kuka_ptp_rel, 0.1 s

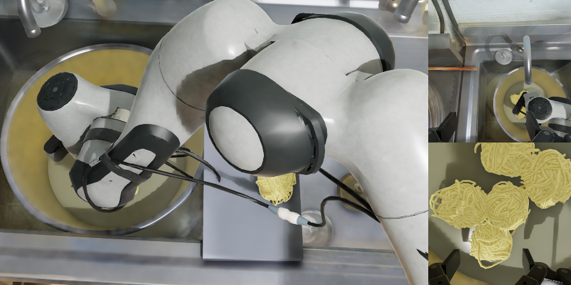R joints 36 64 19 -95 -33 141 21, 332 166 -178, -8 -17 -98, 81 -58 3, 83. L joints 3 -63 6 -161 3 124 8, 350 355 385, 46 0 -89, -3 -100 -2, 90. Camera -39 -14 950, 38 1 -92, 3 -100 0

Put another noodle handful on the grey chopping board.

R: PTP_REL {A1 0.12, A2 0.26, A3 -0.19, A4 0.04, A5 -0.02, A6 0.25, A7 0.08}
R: GRIP(83.2)
L: GRIP(89.6)
